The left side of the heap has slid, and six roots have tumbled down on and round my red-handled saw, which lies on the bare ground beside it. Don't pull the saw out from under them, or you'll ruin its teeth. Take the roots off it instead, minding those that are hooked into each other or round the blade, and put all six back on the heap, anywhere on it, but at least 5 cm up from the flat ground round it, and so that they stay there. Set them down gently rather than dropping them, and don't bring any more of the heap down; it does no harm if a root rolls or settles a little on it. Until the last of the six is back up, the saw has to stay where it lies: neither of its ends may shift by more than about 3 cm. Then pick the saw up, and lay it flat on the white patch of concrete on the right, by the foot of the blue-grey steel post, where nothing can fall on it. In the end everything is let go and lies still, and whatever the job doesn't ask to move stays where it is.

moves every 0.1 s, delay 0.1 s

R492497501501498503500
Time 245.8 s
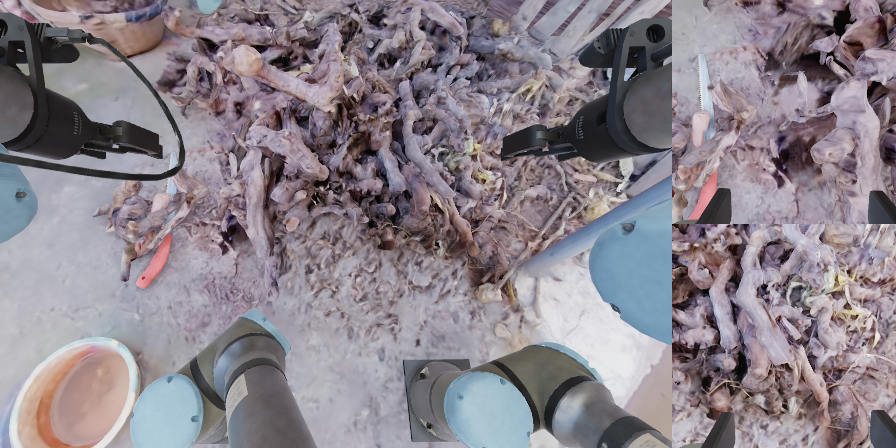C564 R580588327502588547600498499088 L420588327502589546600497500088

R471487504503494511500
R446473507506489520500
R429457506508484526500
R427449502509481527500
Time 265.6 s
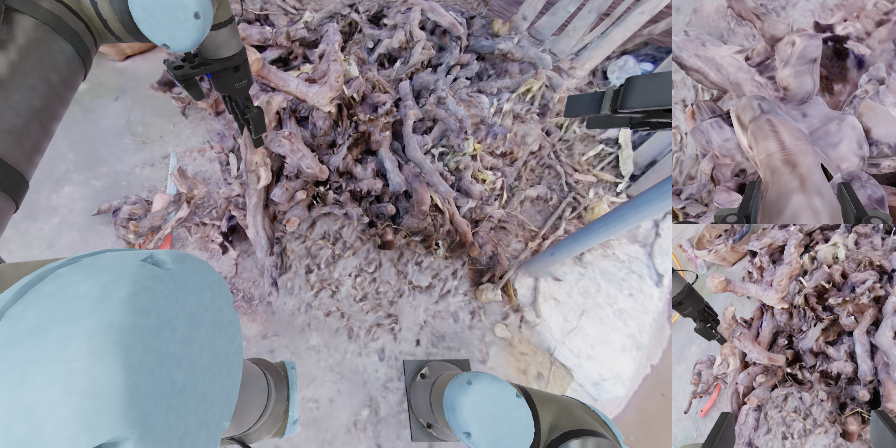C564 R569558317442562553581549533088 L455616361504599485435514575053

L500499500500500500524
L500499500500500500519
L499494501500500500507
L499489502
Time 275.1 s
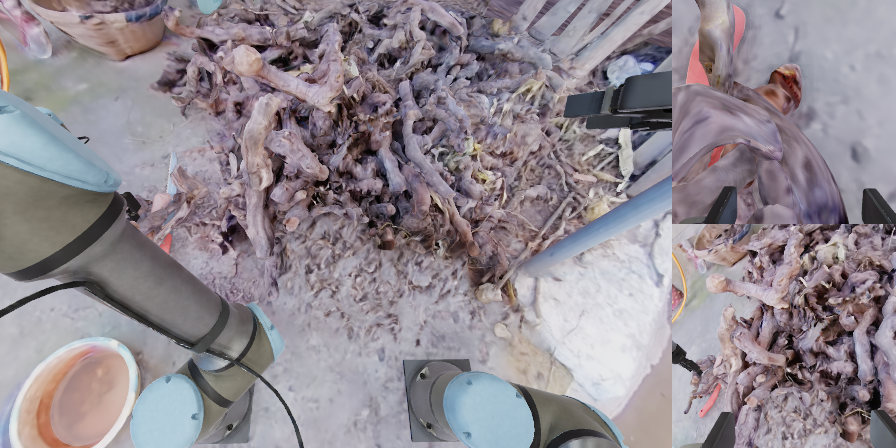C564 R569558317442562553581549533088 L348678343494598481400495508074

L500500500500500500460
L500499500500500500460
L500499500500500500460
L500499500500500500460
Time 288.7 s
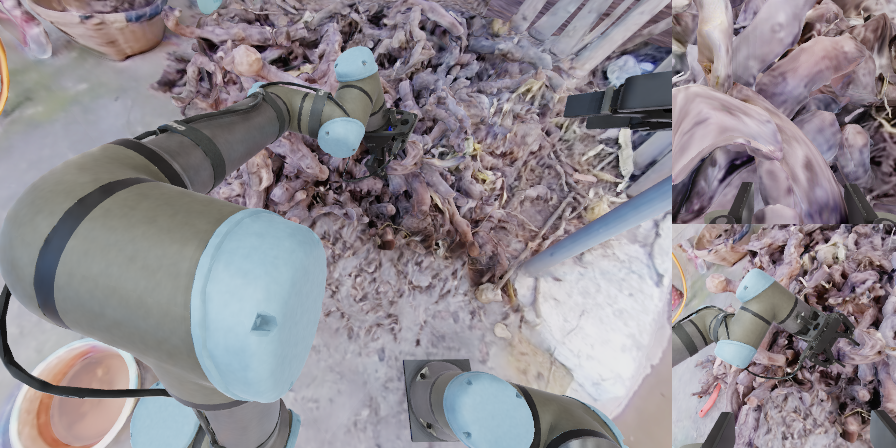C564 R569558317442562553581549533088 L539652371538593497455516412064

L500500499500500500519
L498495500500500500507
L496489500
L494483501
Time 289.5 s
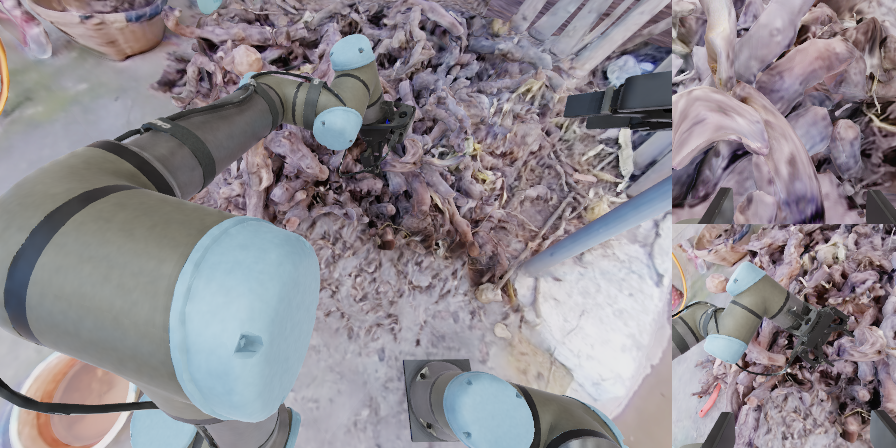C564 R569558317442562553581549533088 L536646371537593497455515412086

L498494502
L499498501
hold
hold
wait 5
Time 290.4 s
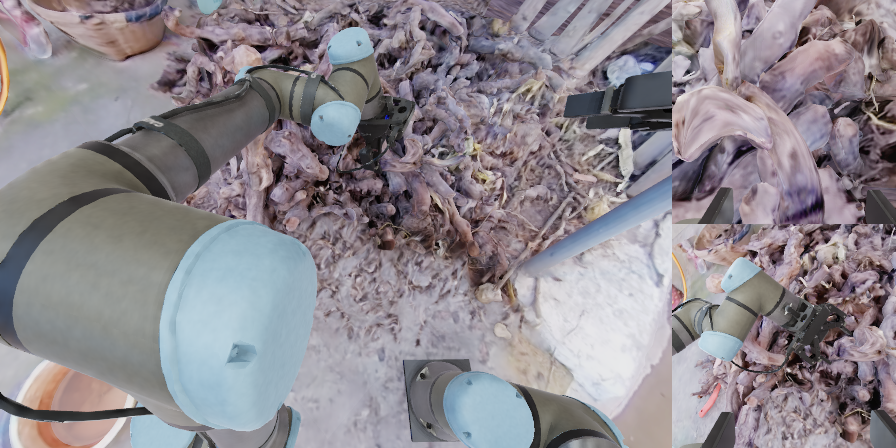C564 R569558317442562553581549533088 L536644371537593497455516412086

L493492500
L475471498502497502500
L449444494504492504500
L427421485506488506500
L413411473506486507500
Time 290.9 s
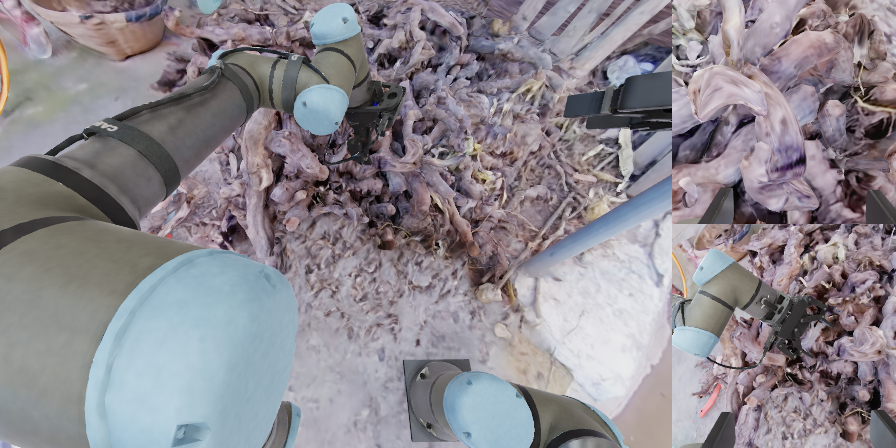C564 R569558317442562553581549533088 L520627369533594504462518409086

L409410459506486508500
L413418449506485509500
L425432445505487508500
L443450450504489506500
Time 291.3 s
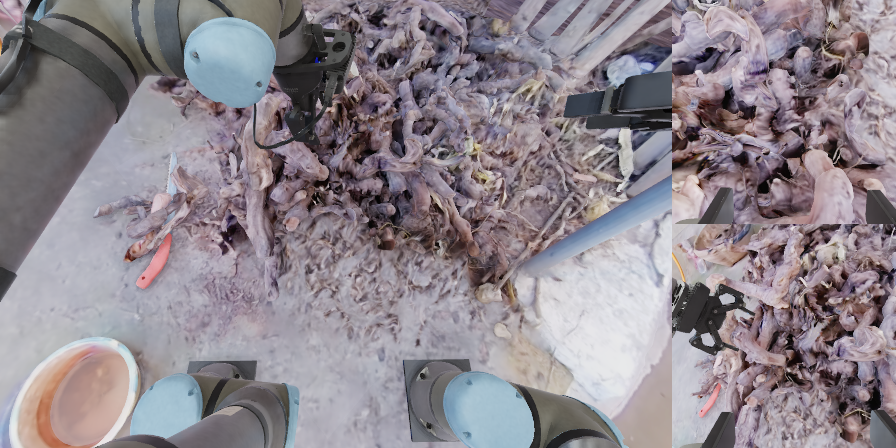C564 R569558317442562553581549533088 L492599355523596516475521406086

L465471466502493504500
L486489484501497502500
L497499497
hold
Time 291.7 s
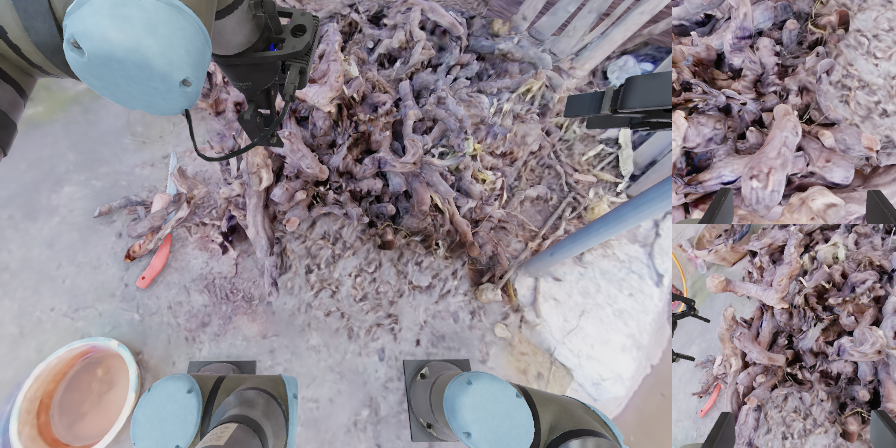C564 R569558317442562553581549533088 L479589344517596520481523405086

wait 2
L484507514500496502500
L439525544500487509500
L377548575499475517500
L402539555498480513500
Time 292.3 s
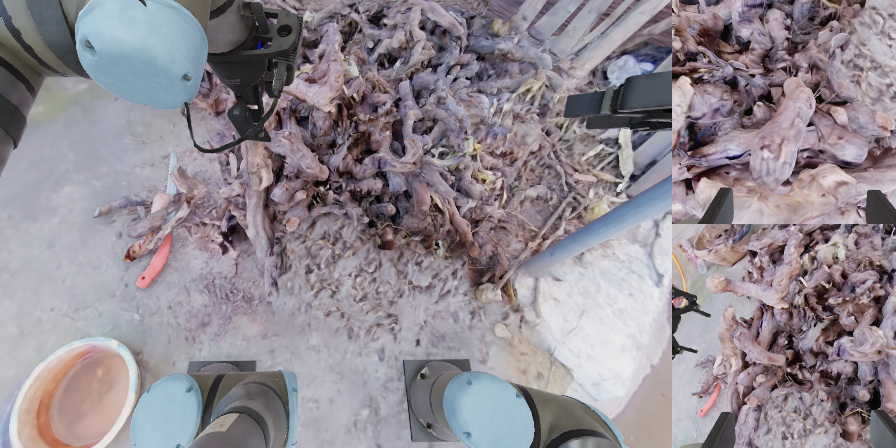C564 R569558317442562553581549533088 L466594354508597522490523403086

L378545550498477515500
L354551540497474517500
L372545532497477515500
L396536511496481511500
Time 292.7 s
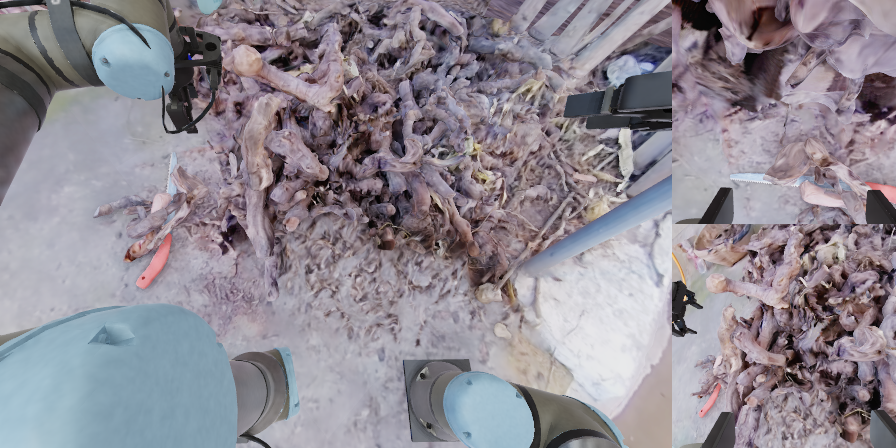C564 R569558317442562553581549533088 L410614374478596516520520404086

L428525503498487508500
L441521502498490506500
L487506500
hold
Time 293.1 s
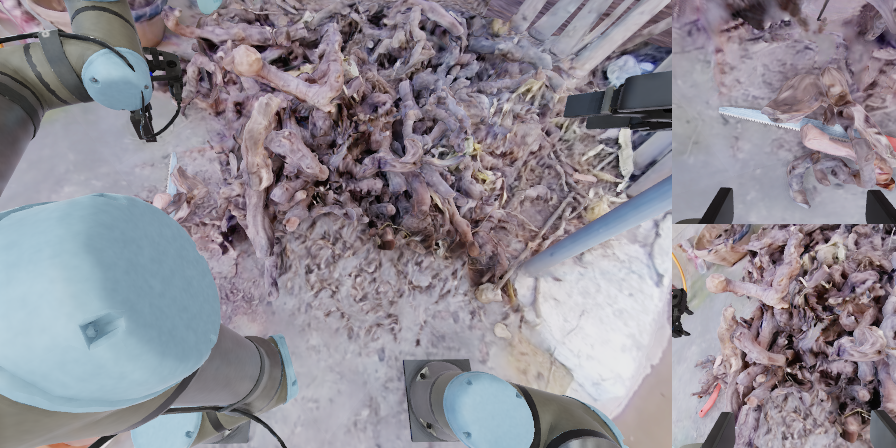C564 R569558317442562553581549533088 L392620375470595511529520406086

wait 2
L490517495499497498500
L468559478498489492500
L445606453497480484500
L441631430497474479500
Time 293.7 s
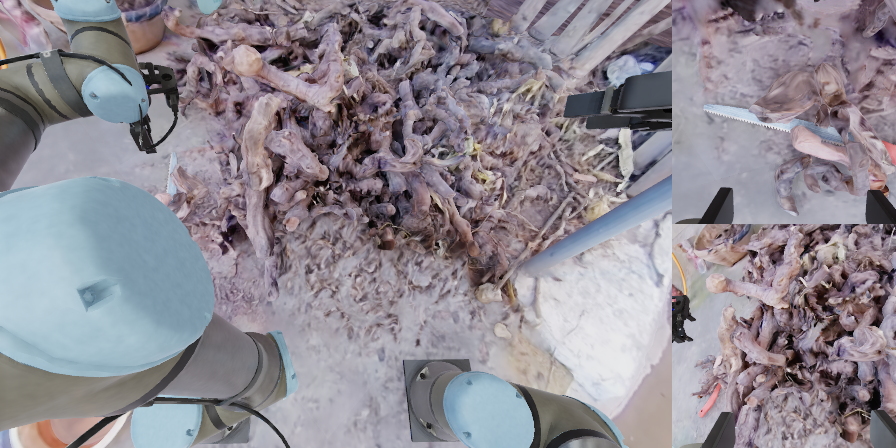C564 R569558317442562553581549533088 L385633370475597507537517409086

L465584451499483486500
L478568453500485488500
L488547466500489492500
L490538471500490493500
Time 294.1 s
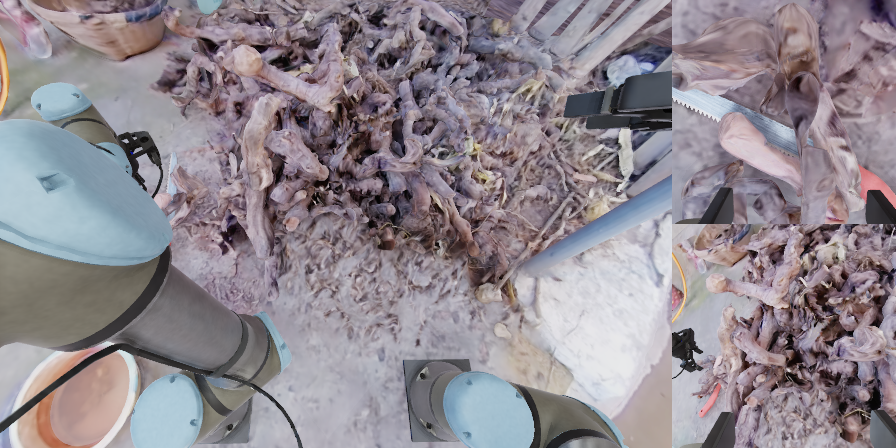C564 R569558317442562553581549533088 L370670348495600501562504422086

L499509494
hold
hold
hold
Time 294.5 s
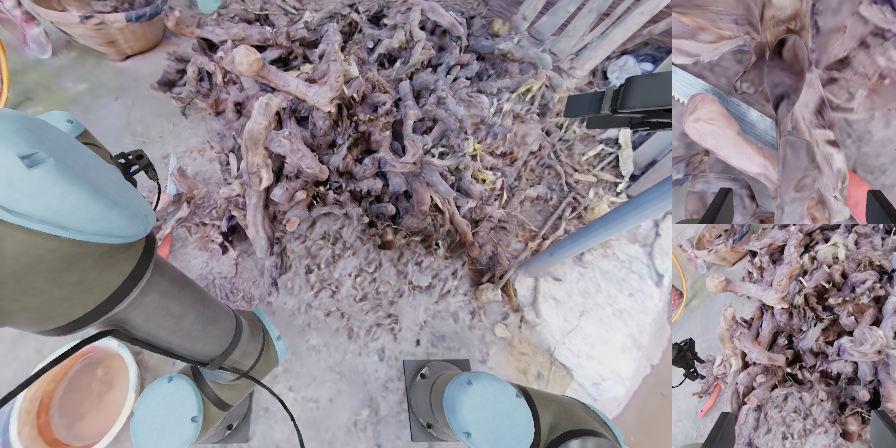C564 R569558317442562553581549533088 L370672346497600502564503424086

hold
L500504500500500500475
L500508500500501501475
L500512500500501501475
L500512500500500501489
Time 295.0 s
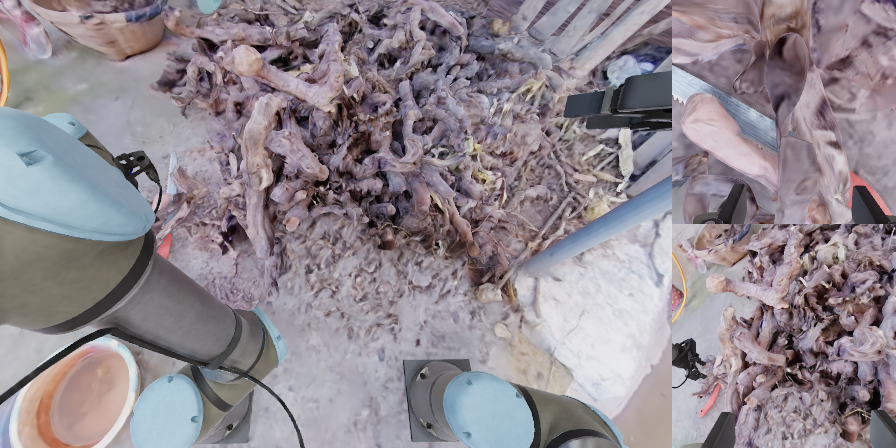C564 R569558317442562553581549533088 L370674346496600502564504423066

L500511500
L500509500
L501508500
L501508500
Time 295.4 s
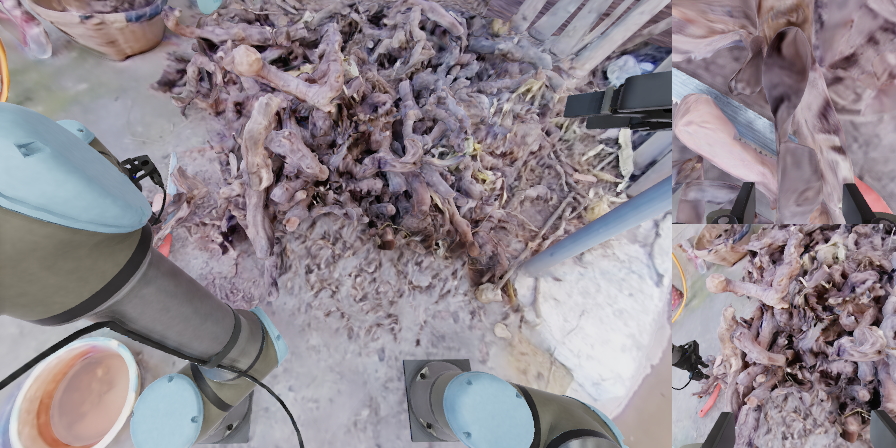C564 R569558317442562553581549533088 L370678346495600502564505424060

L501507500
L500507500
L500506500
L500506499499501501500
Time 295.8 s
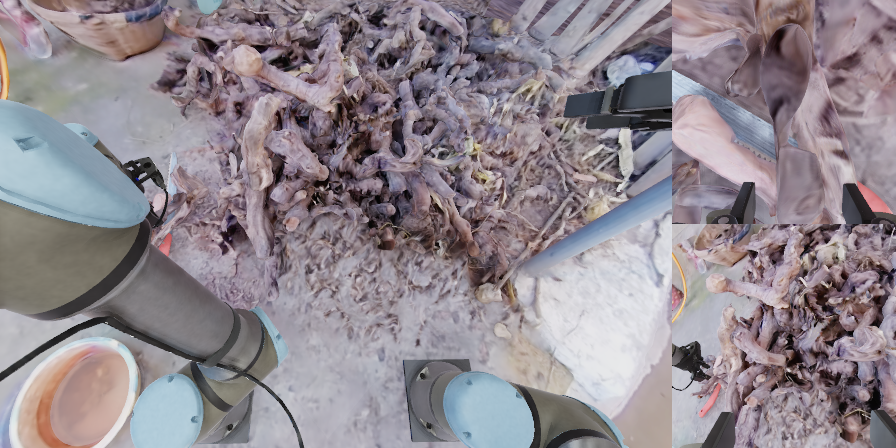C564 R569558317442562553581549533088 L370680347495600502564505424060

L501505499
L501504500
L501504500
L500504500
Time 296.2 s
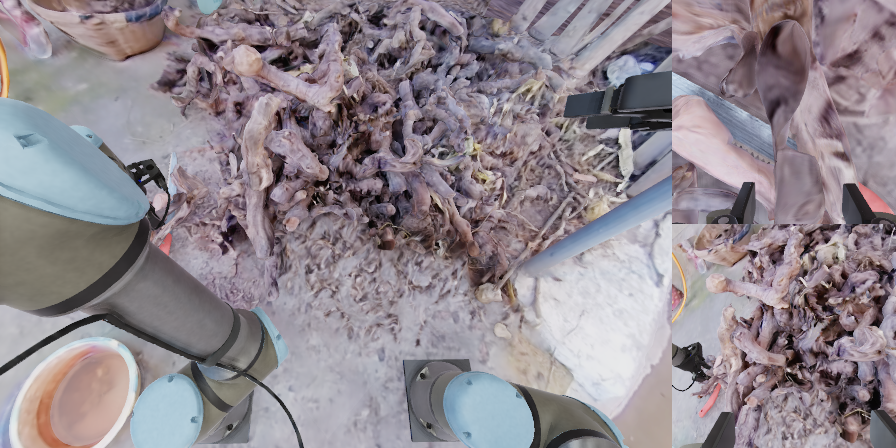C564 R569558317442562553581549533088 L370681346494600501564505423060

L500504500
L500504500
L501504500
L501504500
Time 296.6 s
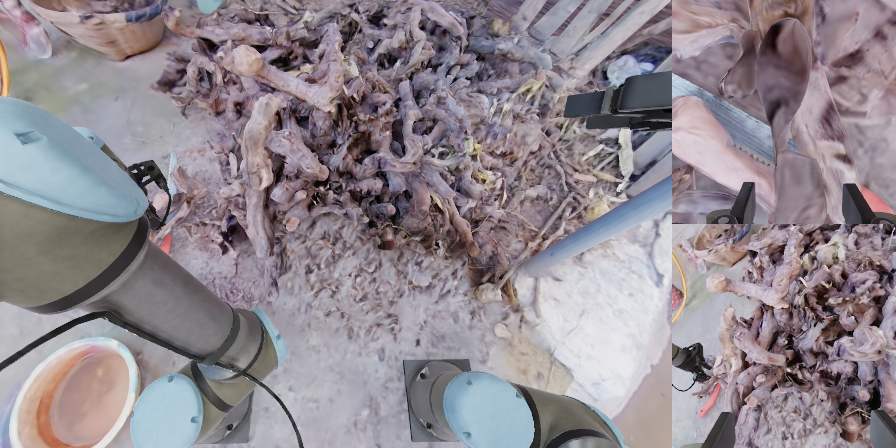C564 R569558317442562553581549533088 L370682346494600501564505423060

L501504500
L500504500
L500504500
L501503500
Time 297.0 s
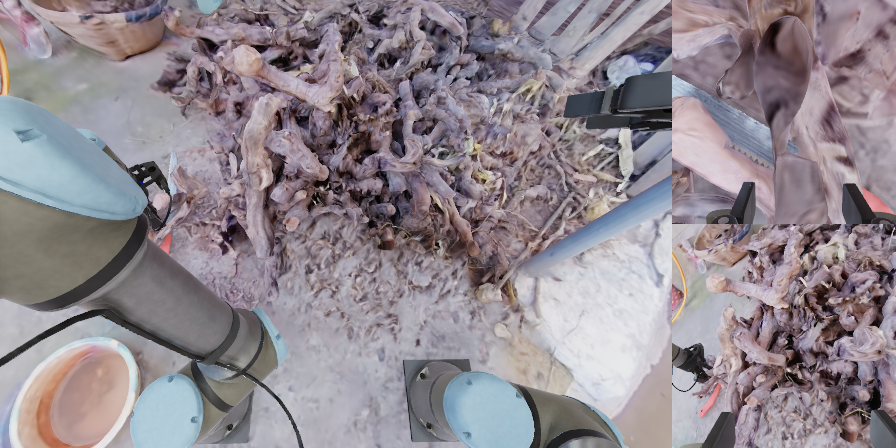C564 R569558317442562553581549533088 L370683346494600501564505423060

L501503500
L501502500
L500502500
hold
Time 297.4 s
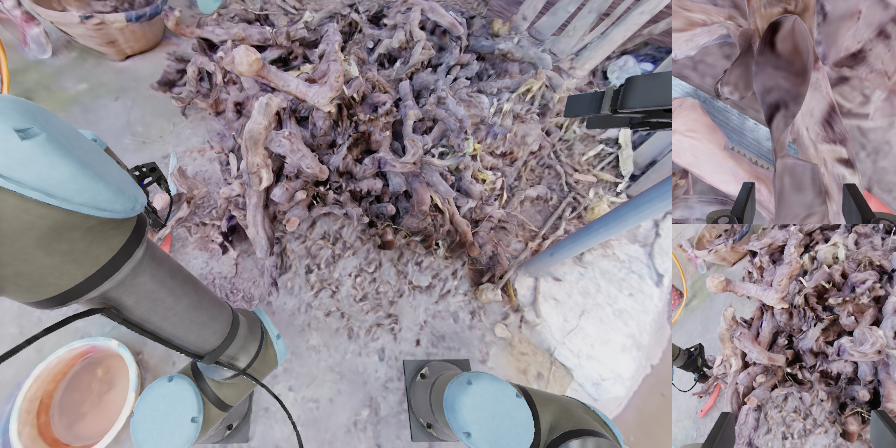C564 R569558317442562553581549533088 L370684347494600501564505423060

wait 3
L500500500500500500460
L500500500500500500460
L500500500500500500460
L500500500500500500460
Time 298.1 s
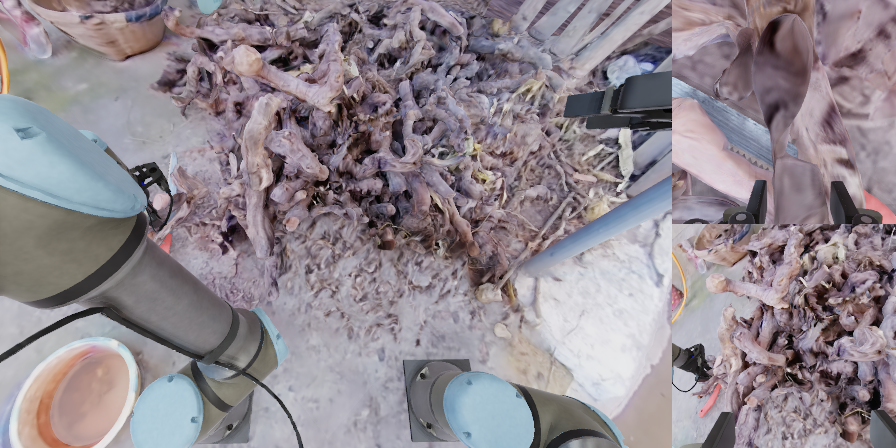C564 R569558317442562553581549533088 L370684346495600501564505423039

L501499500500500500467
L501499500500500500467
L501499500500500500467
hold
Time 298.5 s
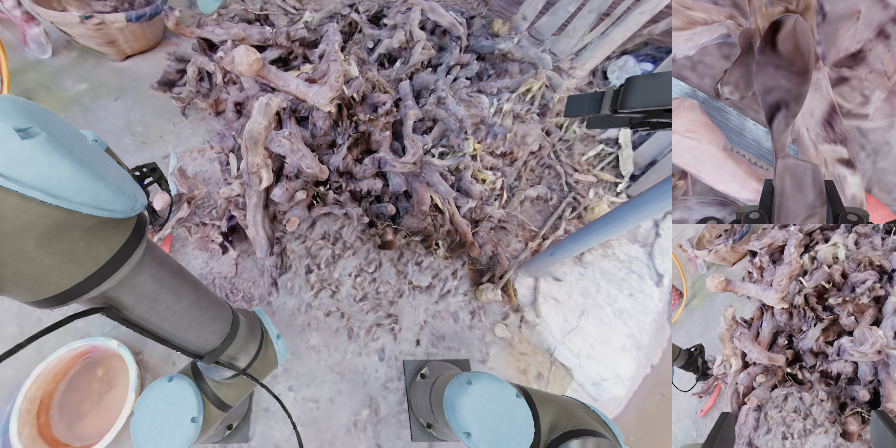C564 R569558317442562553581549533088 L370684346495600501564504423033

L500493500500497499490
L499487500500494498490
L498482501501492498490
L498486501501494498490
L499486501501497499490
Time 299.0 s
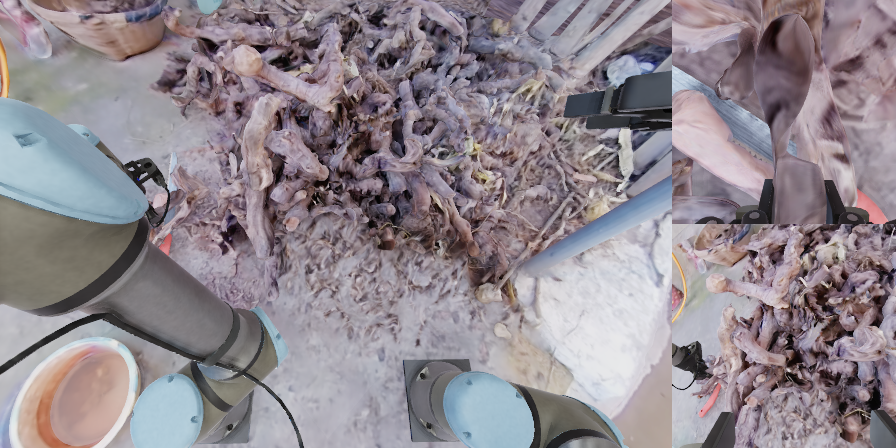C564 R569558317442562553581549533088 L370679346497600501570503428033

L499486501
L499482501500499501490
L499483501
L499482501
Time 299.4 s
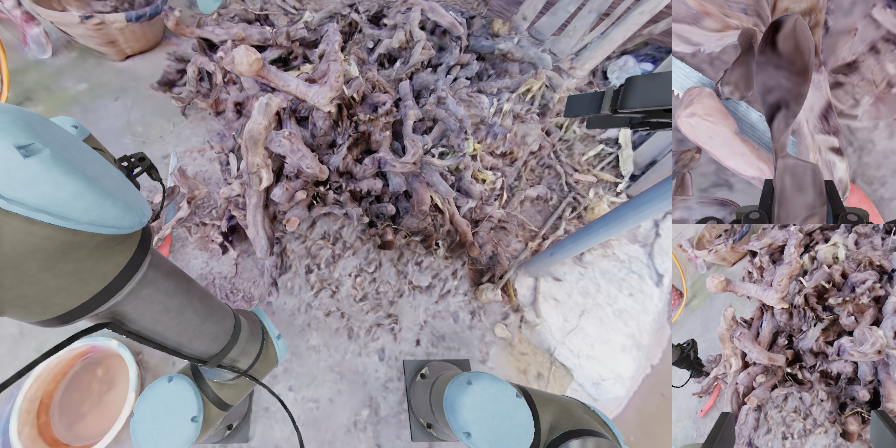C564 R569558317442562553581549533088 L370675346497600501570503429033

L499485501
L499484501500499500490
L499484501
L499482501
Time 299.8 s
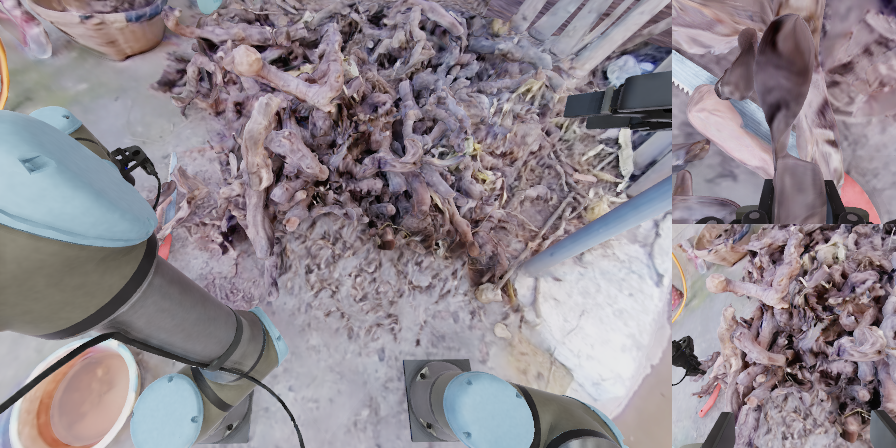C564 R569558317442562553581549533088 L370670346497600501571502430033

L499482501
L499482501
L499484501
L499490501
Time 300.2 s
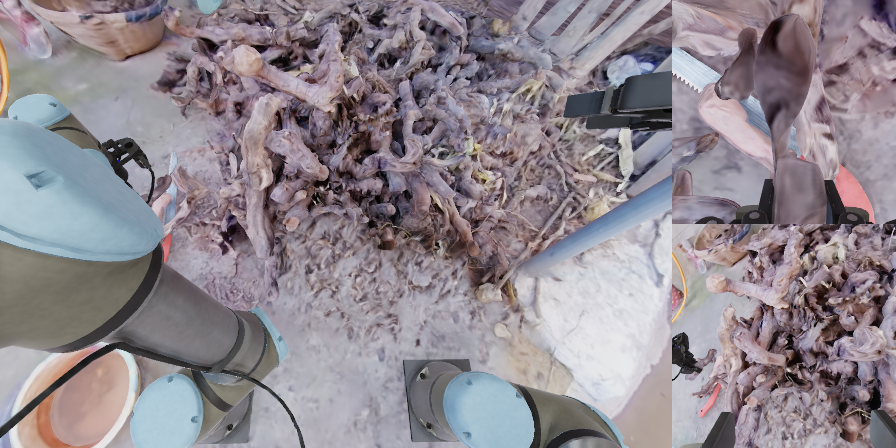C564 R569558317442562553581549533088 L370664346498600501571502430033

L499496501
hold
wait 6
L509493501
L533475502498500502490
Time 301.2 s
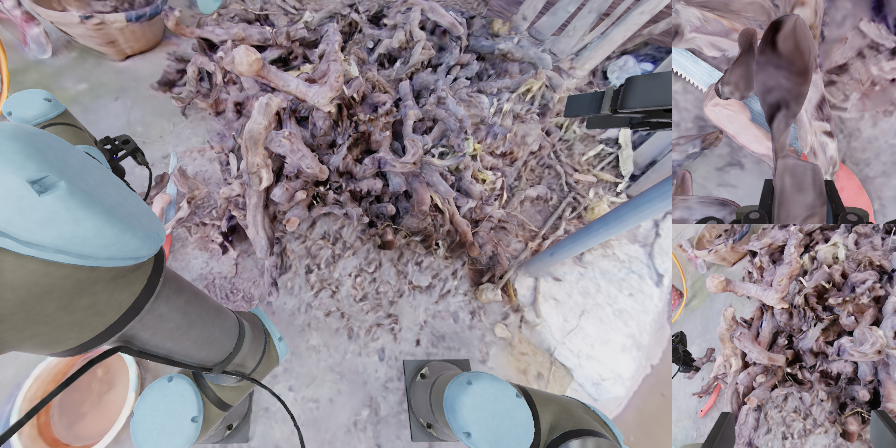C564 R569558317442562553581549533088 L370662347497600501571502430033

L565451501497500505490
L594430493496500509490
L609419478498500511490
L613415460499500512490
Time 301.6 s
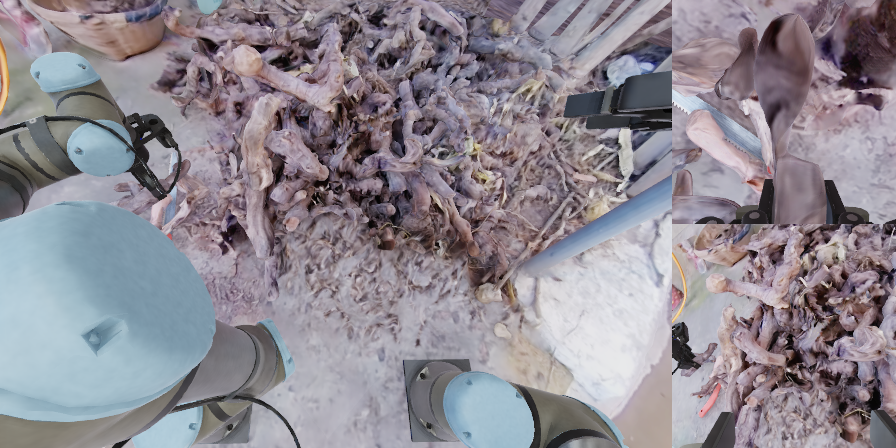C564 R569558317442562553581549533088 L395643345490599497571505430033

L604420446502500512490
L586431439503500511490
L561447443504500509490
L535467460503500506490
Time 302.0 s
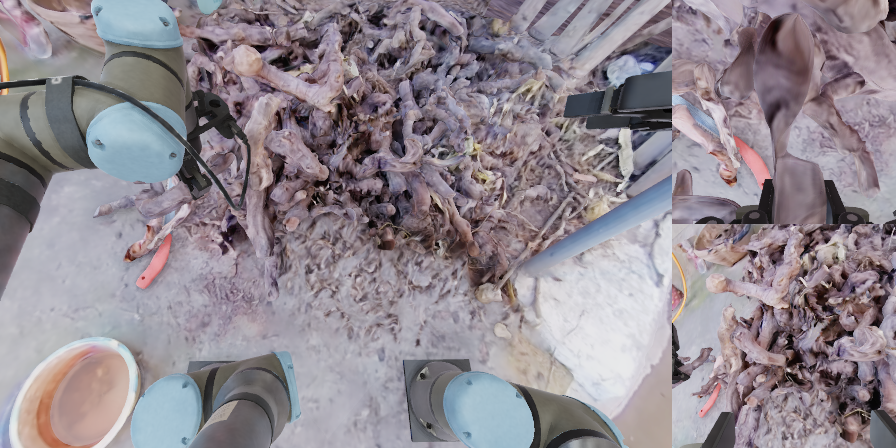C564 R569558317442562553581549533088 L431615326475597499569517430033

L515486481501500503490
L503497496
hold
hold
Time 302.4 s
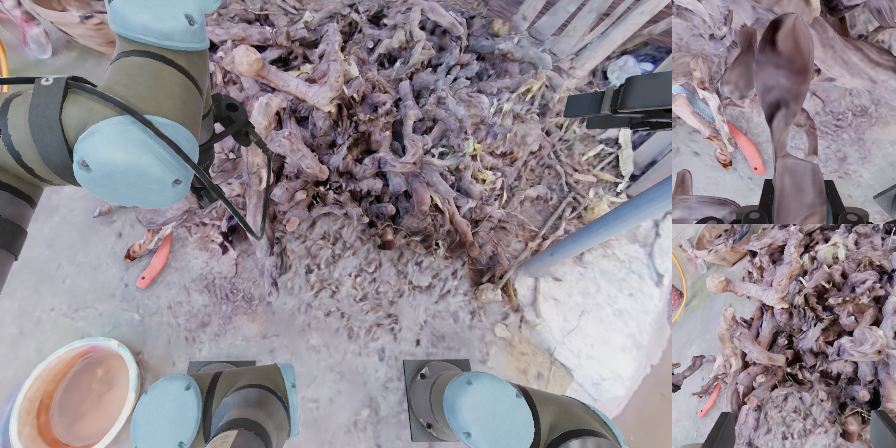C564 R569558317442562553581549533088 L438609319471596501569521430033

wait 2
L512503506498506501490
L540507518494518505490
L568512527491529509490
L567512523492527509490
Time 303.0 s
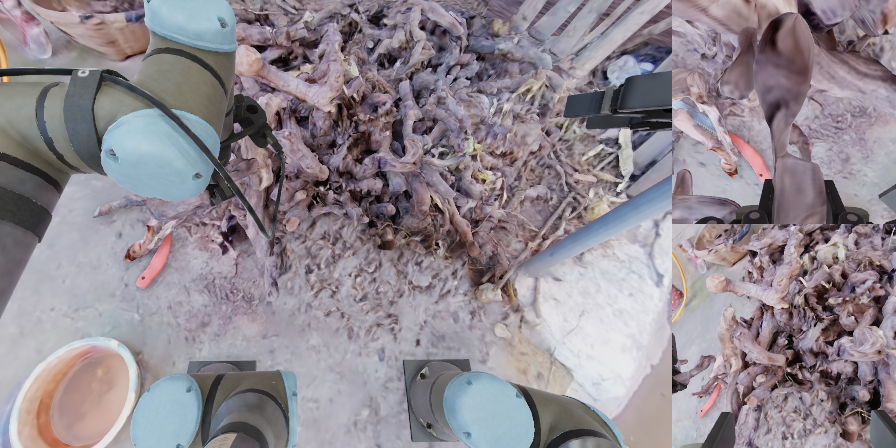C564 R569558317442562553581549533088 L446611323468595500558520421033

L537508511496514505490
L510502502499504502490
hold
hold
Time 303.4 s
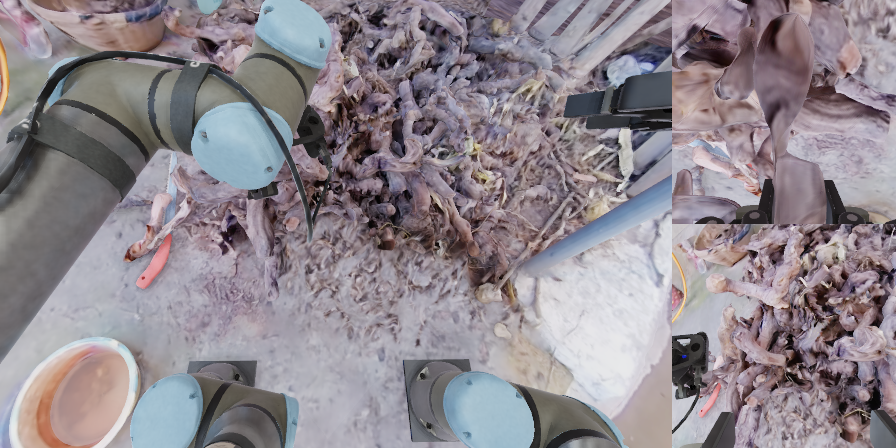C564 R569558317442562553581549533088 L459613327462592502541519411033

hold
hold
L501505500
L500510500
L500512500
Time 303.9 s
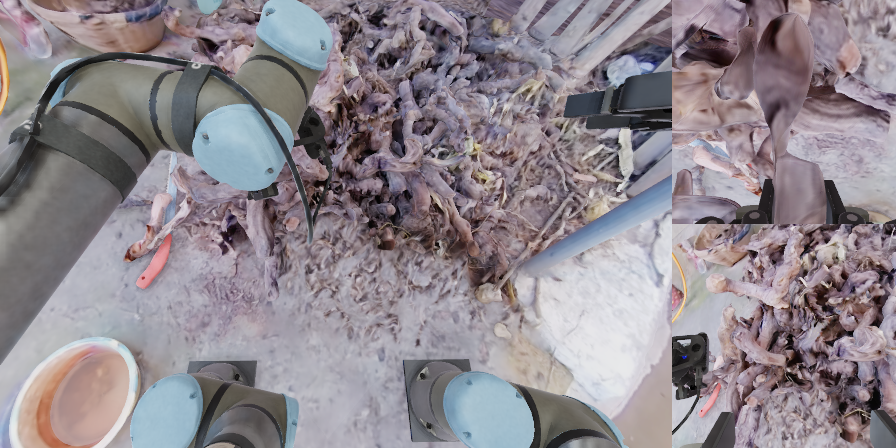C564 R569558317442562553581549533088 L459614327462592502541519411033

L500511500
L500510500
L500509501
L500509500
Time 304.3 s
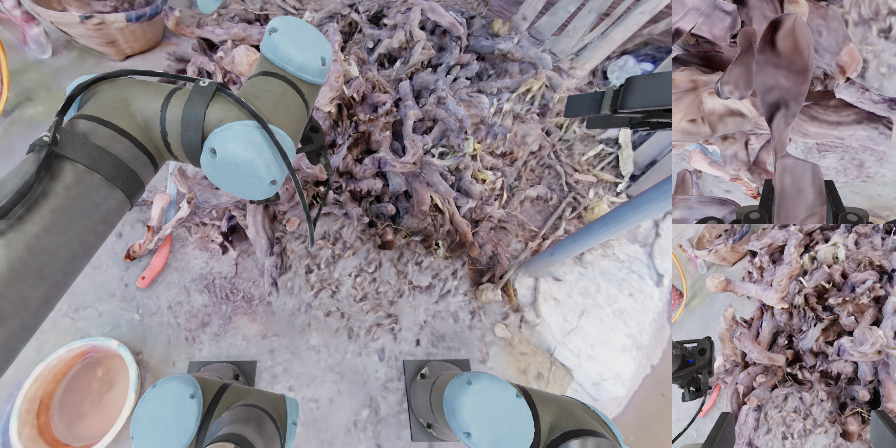C564 R569558317442562553581549533088 L459618327462592502541519411033

L500508501
L500507500
L500506501
L500506500
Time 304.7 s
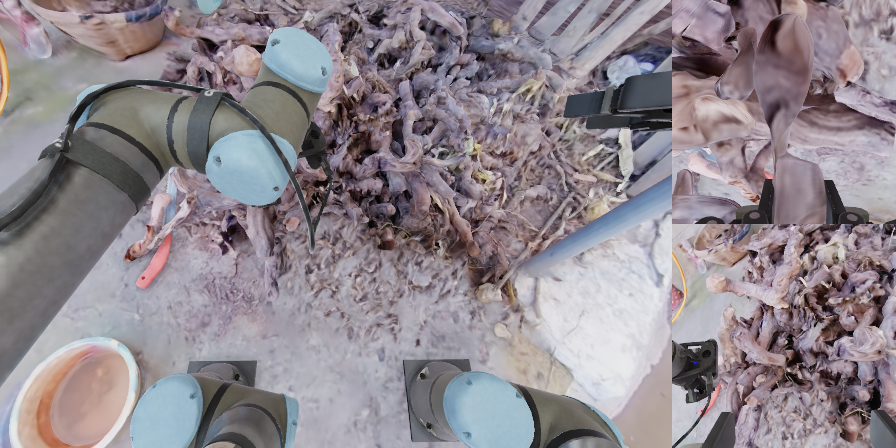C564 R569558317442562553581549533088 L459620327462592502541519411033

L500505500
L500505500
L500504501
L500504501
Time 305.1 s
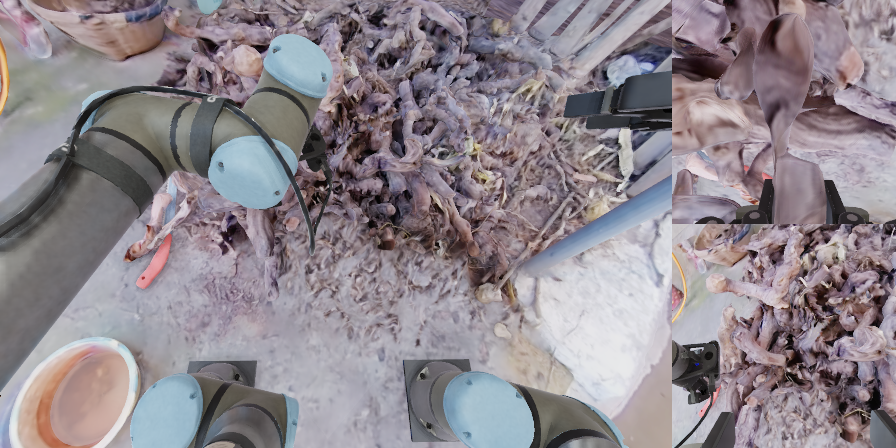C564 R569558317442562553581549533088 L459622327462592502541519411033

L500504500
L500504500
L500504500
L500503501
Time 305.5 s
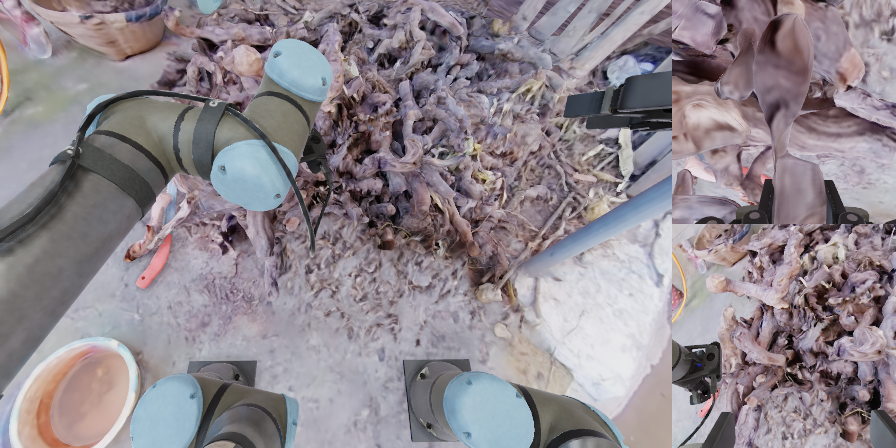C564 R569558317442562553581549533088 L459623327462592502541519411033

L500503500
L500503500
L500504500
L500504501
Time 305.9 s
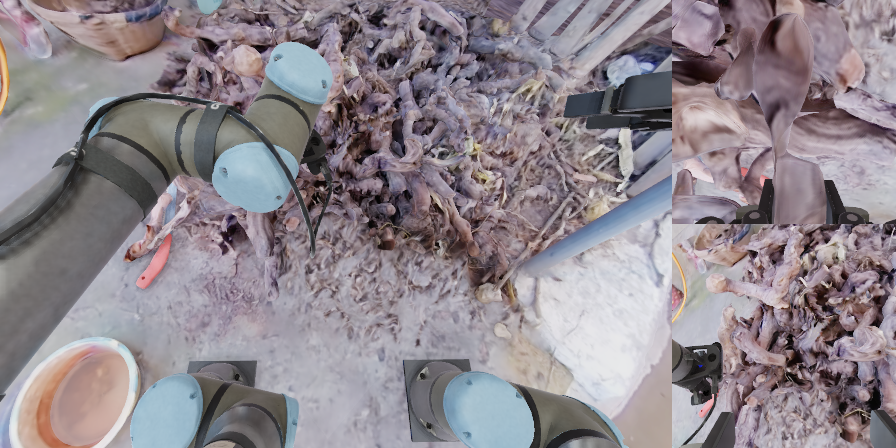C564 R569558317442562553581549533088 L459624327462592502541519411033

L500504500
L500503500
L500502500
hold
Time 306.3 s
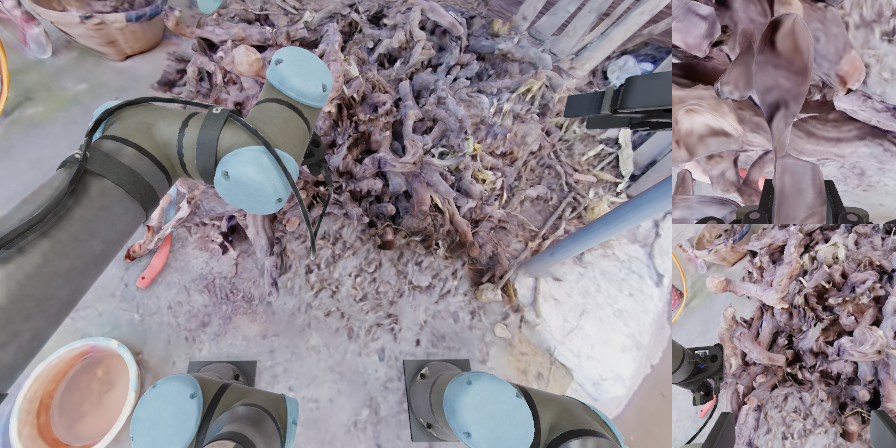C564 R569558317442562553581549533088 L459625327462592502541519411033

hold
hold
L500501500500500499524
L500500500500500499524
L500500500500500500524
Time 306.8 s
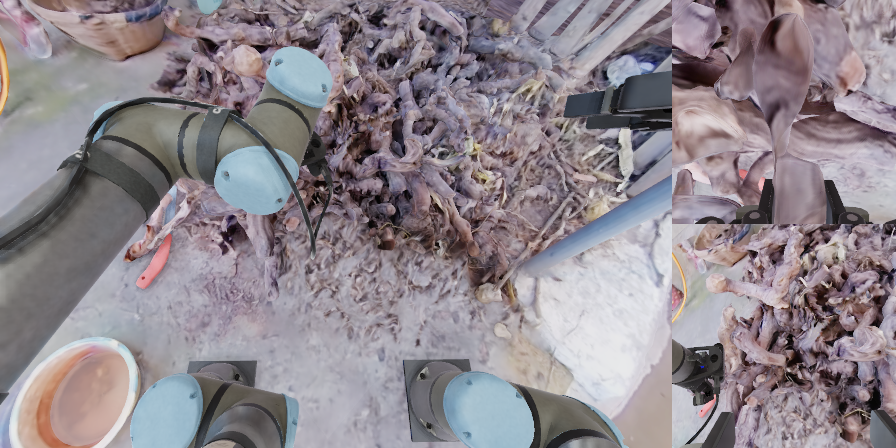C564 R569558317442562553581549533088 L459625327463593502541518411039

L500499500501500500518
L503493500501500500506
L505488500
L506485500
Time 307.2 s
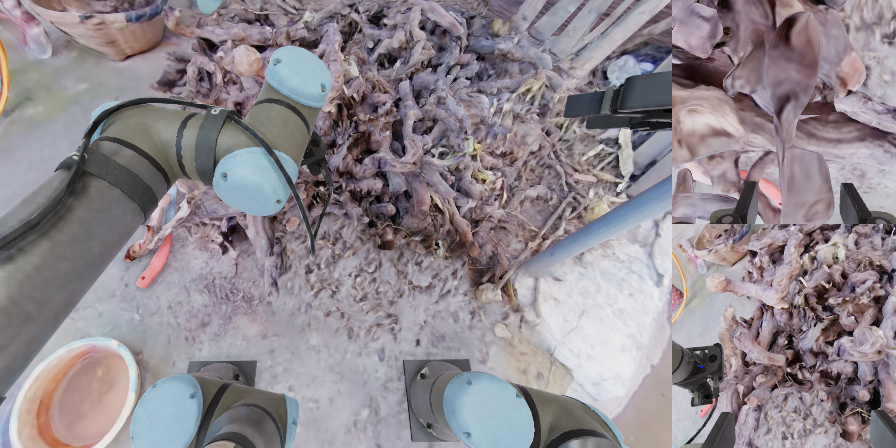C564 R569558317442562553581549533088 L460624327462593503541519411057

L506485500
L506485500
L507486499
L504492499
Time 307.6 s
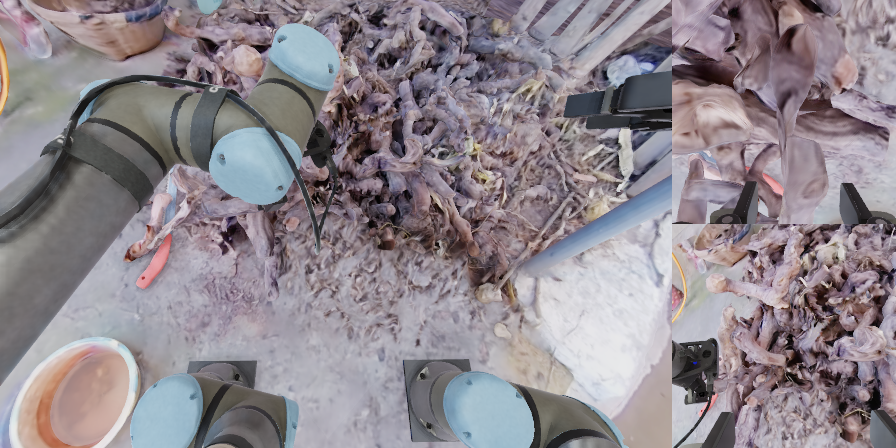C564 R569558317442562553581549533088 L462618327462593503541519411057

L502497500
hold
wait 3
L494498506500498500500
L478491523501494499500
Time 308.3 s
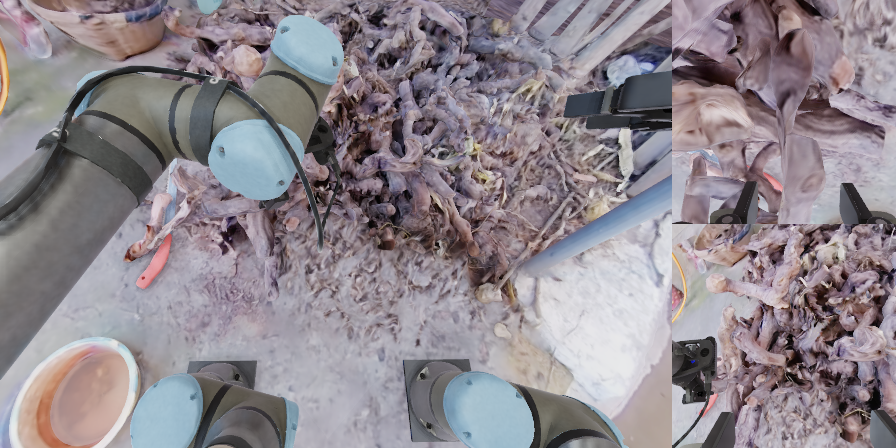C564 R569558317442562553581549533088 L462617327462593503541519411057

L452483545502489497500
L424476561504484496500
L399471566506481496500
L379469561507480496500
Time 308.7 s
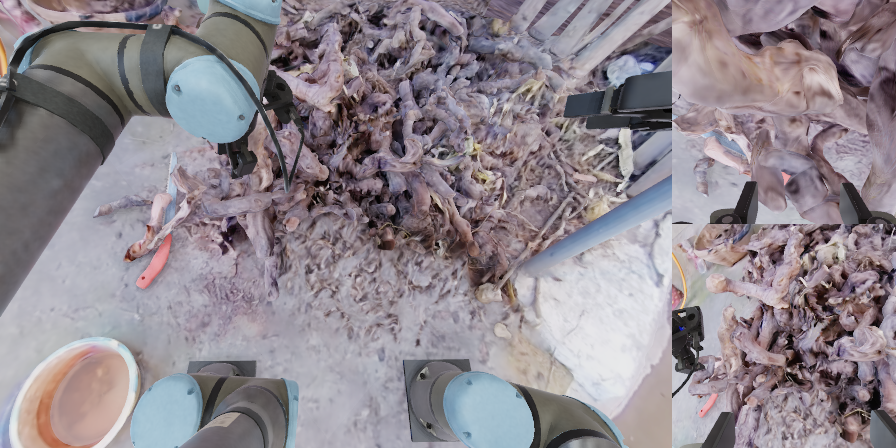C564 R569558317442562553581549533088 L443610343466594500555521419057

L370470548507481497500
L374473531507483498500
L395479517505486500500
L429486507503491500500
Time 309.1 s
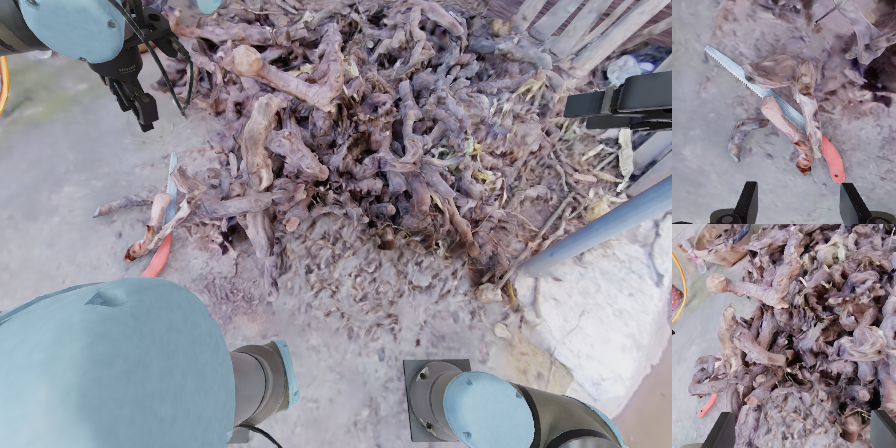C564 R569558317442562553581549533088 L397599360469595501573525436057

L469495502501496500500
L493499500
hold
hold
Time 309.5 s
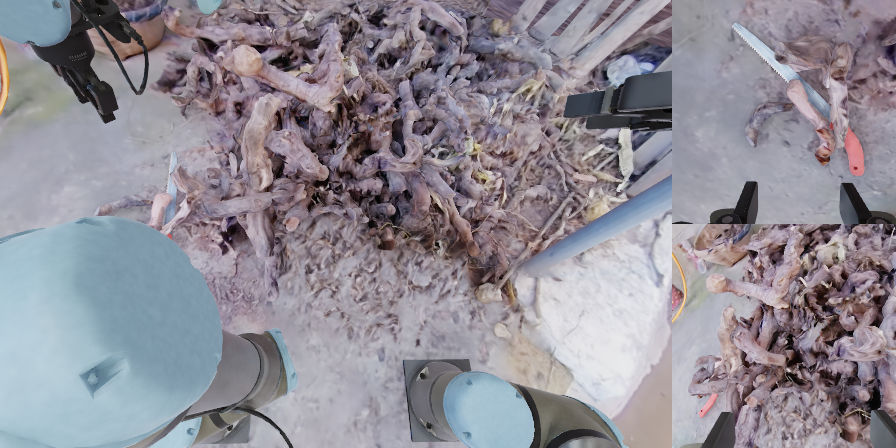C564 R569558317442562553581549533088 L384597361469595501577526441057

hold
L498514503500500498500
L493548510498501491500
L487595515497502482500
L484632513497503474500
L488651505499502470500
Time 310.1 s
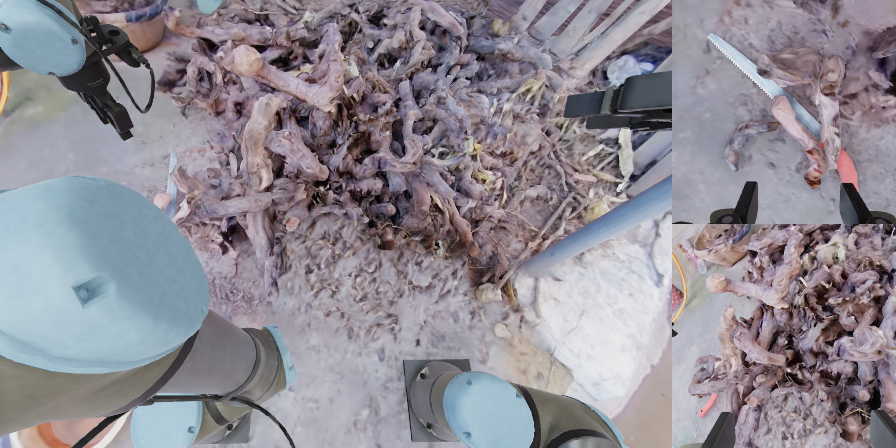C564 R569558317442562553581549533088 L381619365483599499578513439057

L494649496501501469500
L502631489504500471500
L506601486505499476500
L507562489504499484500
